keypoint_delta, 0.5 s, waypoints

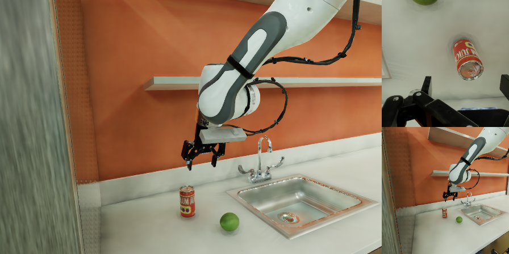R 27 238 691, -14 96 25, -92 -3 -39, 84. Camera 434, -1 14 99, 100 4 0

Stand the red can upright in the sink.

R452552528501489519499496523
